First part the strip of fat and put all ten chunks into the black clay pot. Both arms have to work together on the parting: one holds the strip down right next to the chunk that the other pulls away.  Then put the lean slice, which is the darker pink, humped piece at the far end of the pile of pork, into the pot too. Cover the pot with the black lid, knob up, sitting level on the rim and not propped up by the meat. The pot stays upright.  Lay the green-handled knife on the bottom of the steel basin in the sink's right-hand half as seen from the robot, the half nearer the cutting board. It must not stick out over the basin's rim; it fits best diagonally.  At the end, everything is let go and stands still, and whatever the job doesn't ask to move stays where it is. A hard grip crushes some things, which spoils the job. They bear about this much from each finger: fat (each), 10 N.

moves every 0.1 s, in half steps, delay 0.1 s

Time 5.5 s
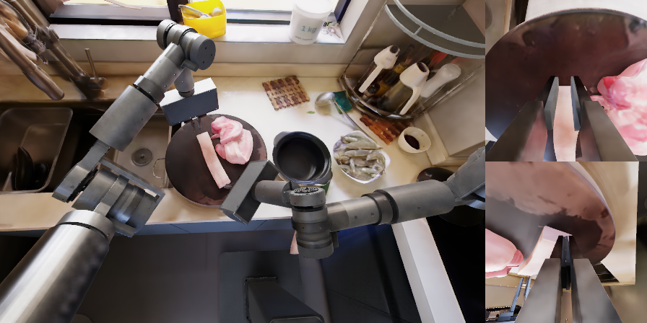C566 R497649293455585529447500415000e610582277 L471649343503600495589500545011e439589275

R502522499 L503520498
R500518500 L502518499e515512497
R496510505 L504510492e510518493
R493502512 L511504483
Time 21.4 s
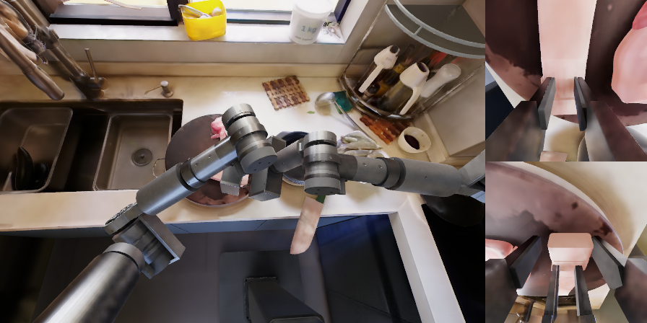C566 R512653300463593507482501402041e617583279 L504651301500600501521499598017e448615263

R500500500500500500495
hold
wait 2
R507500500
R511500498
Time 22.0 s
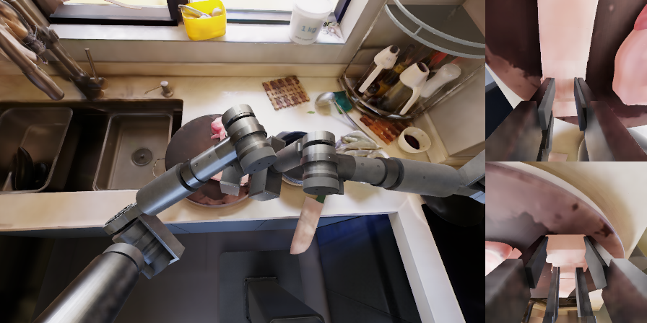C566 R511653300464593507483500402032e617583279 L503651301500600501521499598017e447615262

R516498495
R525496498 Le508508494
R521490498 Le508508494
R514484500 L504500499
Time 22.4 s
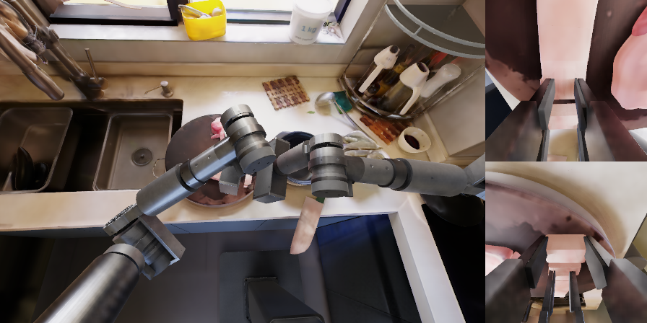C566 R515652299463593506484500401032e620583280 L503651302500600501521499598017e447615262

R510480501 L500500500
R508478502
R509478503 L502492503
R509476506 L506482506
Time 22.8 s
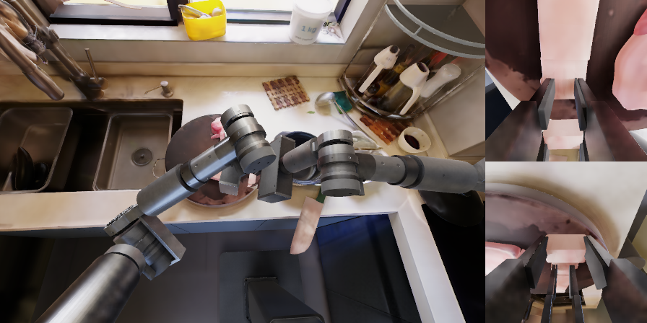C566 R517648298464593506484500401032e623581281 L503651301500600501521499598017e448615262

R512472507501502502500 L505476504
R513468508501504502500 L502472503
R514468510500506500500 L487472502501500502500
R513468508500506500500 L474472500502502506500
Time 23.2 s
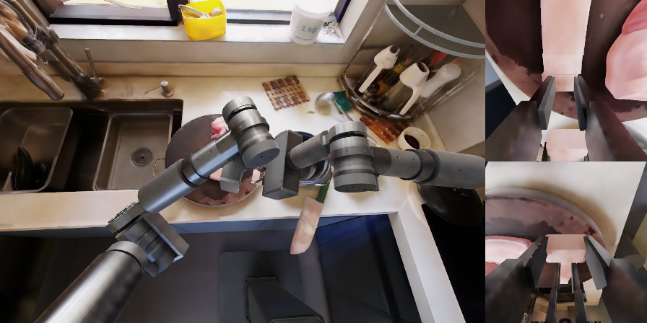C566 R520643300463593507482500402032e626578282 L503647302499600500521500598017e449613264

R509474506 L473476503502502506500
R509478506500504500500 L480480506503502505500e481478515
R505486504 L489488505e485482510
R501494502 L493496504
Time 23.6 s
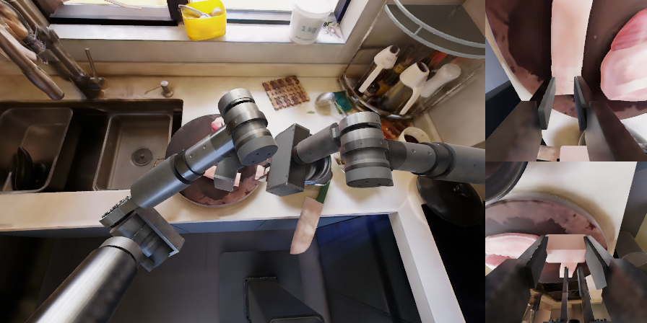C566 R522637301464593508478500402032e628576283 L498642302495600502522499598017e447610266

hold
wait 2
R532502520e529502505
R601504555500506500500e593506510
R654504578500510500500e640506508
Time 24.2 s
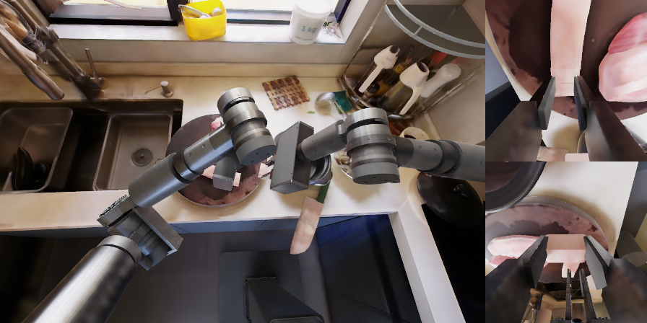C566 R530637305463593509477500403032e635576284 L498642302495600502522499598017e447609266

R637504565500508500500e620504500
R571502535e560502496
R517502508
hold
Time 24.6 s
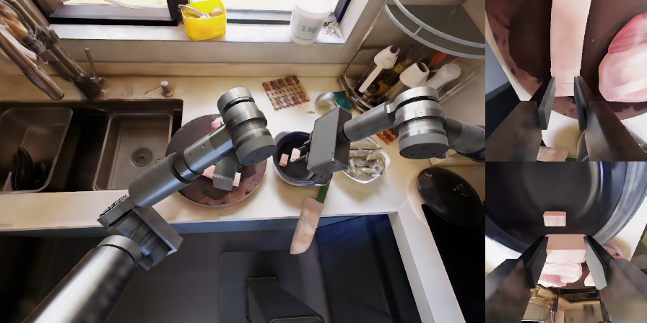C566 R548637314464593510473500404032e651576284 L498642302495600502522499598017e447609266

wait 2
R500510500
R500522500
R499528498
R499528498
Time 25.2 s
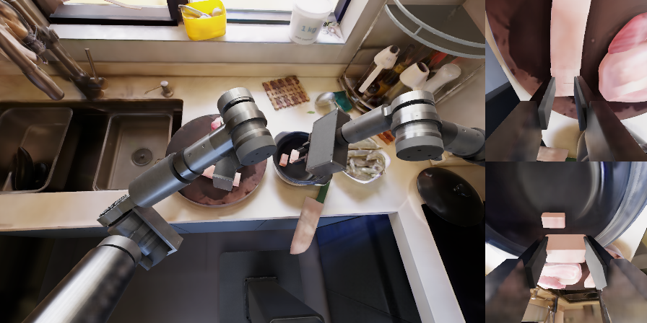C566 R548640314464593510473500404032e651578284 L498642302495600502522499598017e447609266

R499528498
R499528498
R498528497
R499528498
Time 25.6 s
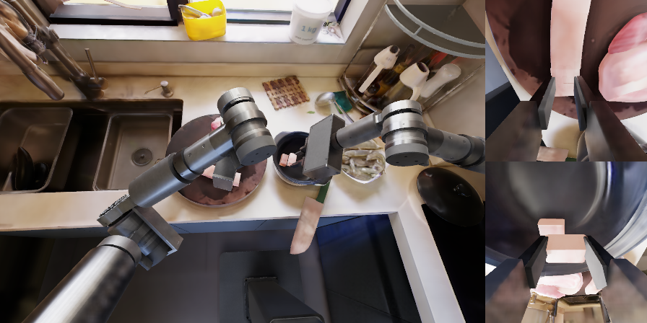C566 R548646314464593510473500404032e651581283 L498642302495600502522499598017e447609266

R499528498
R501528497
R501528497
R500526500
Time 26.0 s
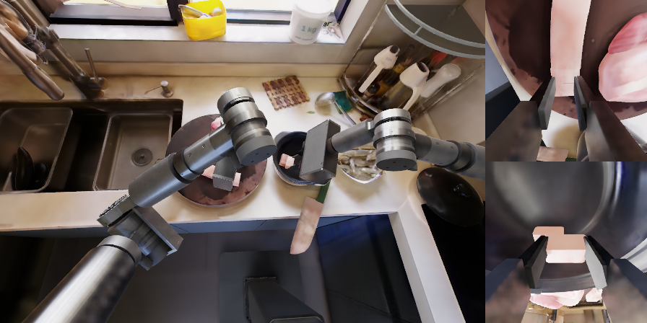C566 R548652314464593510473500404032e651584282 L498642302495600502522499598017e447609266

R500526500
R499528498
R501524497
R501520497
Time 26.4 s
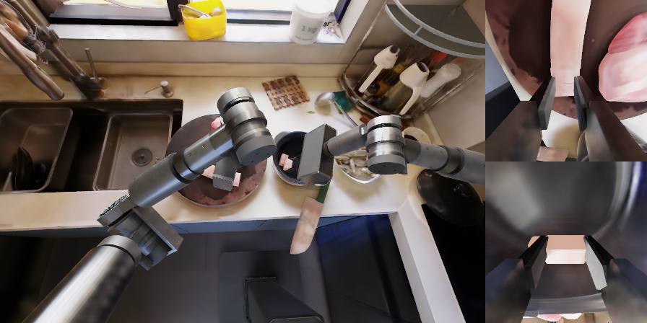C566 R548657314464593510473500404032e651587282 L498642302495600502522499598017e447609266

R500512500500500500512
R500504500500500500512
hold
hold
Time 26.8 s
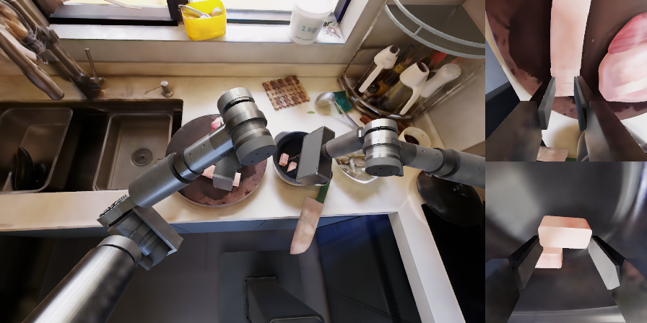C566 R548659314464593510473500404044e651588281 L498642302495600502522499598017e447609266

hold
hold
R500484500
R500468500
R498438501
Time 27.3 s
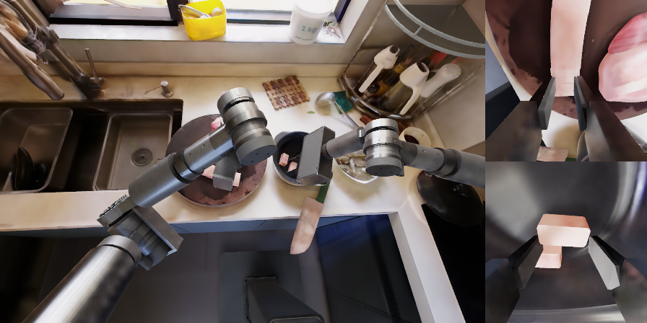C566 R548657314464593510474500404044e650587282 L498642302495600502522499598017e447609266

R498414501
R483410499503500501506
R469414497503498501506
R468438495500498500505
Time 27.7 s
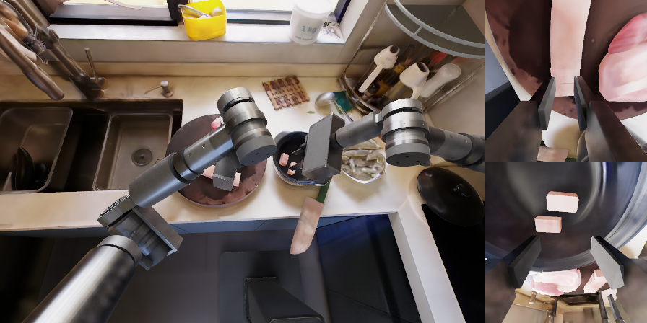C566 R546641313464593510474500404049e649579284 L498642302495600502522499598017e447609266

R470458494
R483480497
R494494499
hold
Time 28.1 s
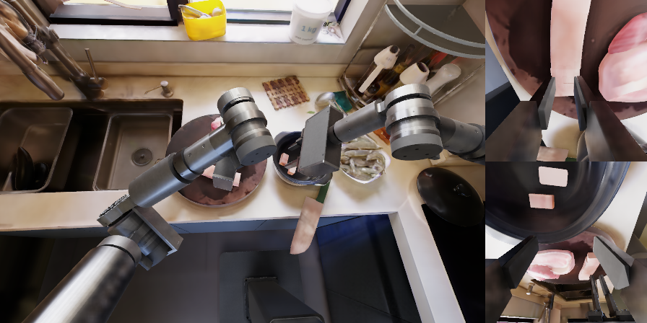C566 R541634311464593509475500403052e644574285 L498642302495600502522499598017e447609266

hold
R481506496500498500500e483504499
R431526486500496500500e437512496
R379544465500492500500e387520486
R354552446500490500500e365522474
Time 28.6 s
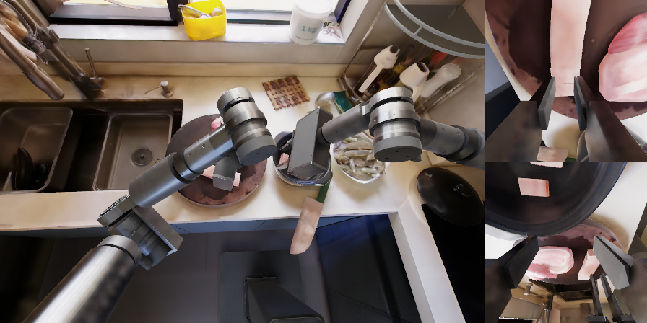C566 R532637311464593509475500403052e636575284 L498642302495600502522499598017e447609266

R361546438500490500500e371518468
R409530452500492500500e413512474
R457510471e462504487
R492502491
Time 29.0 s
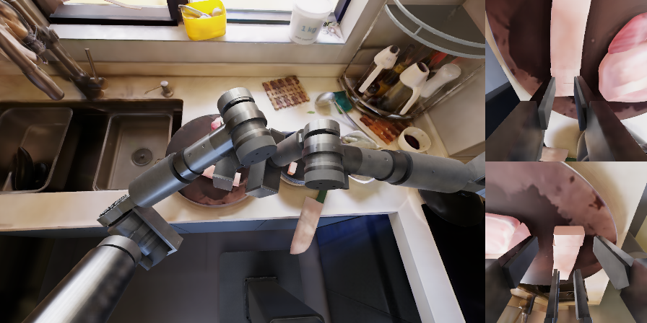C566 R508645300463593507482500402052e614579279 L498642302495600502522499598017e447609266

hold
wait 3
R494508502 L498510501
R488516501 L496520501
R487520499 L493526500
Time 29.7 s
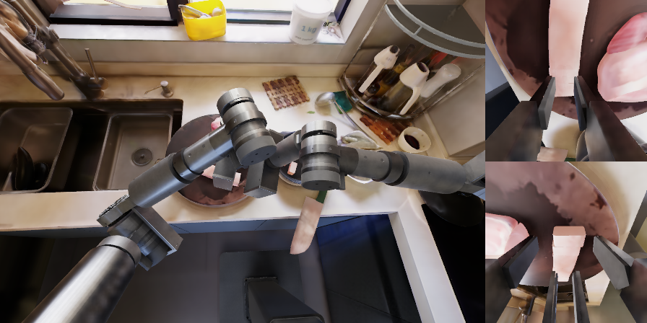C566 R508646301463593508481501402052e613579279 L498643303496600502522499597017e446610266

R490522499 L493528500
R490522499 L496528501
R492522498 L497528499498498501500
R494518499500498500492 L497522499
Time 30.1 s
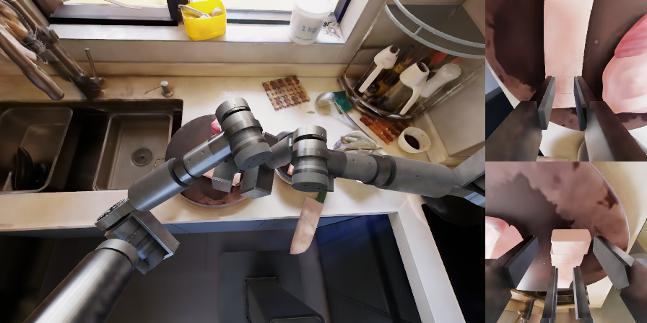C566 R506650301463593508481501402052e611581277 L498648303496600503522498598017e444612264

R497516499500498500492 L497518499
R499510498499500498482 L499510498
R501504497499500498484 L499504498e506508494
R499500498500500500495 Le506508494
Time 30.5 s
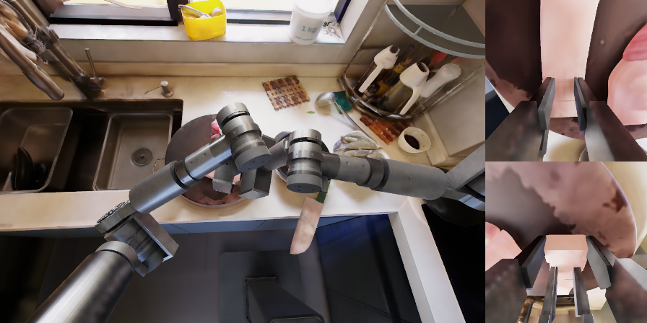C566 R505653301464593507482501402032e610582277 L497651303495600502521499598017e444614263

hold
hold
hold
R507500500
R512500499
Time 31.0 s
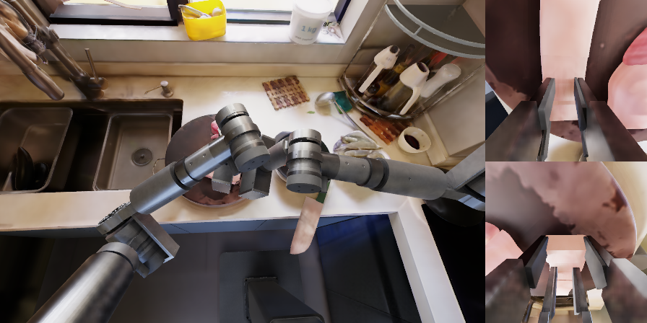C566 R505653301463593507482501402032e610582277 L497651303495600502521499598017e444614263

R518498498
R524496496
R521490498
R514484500
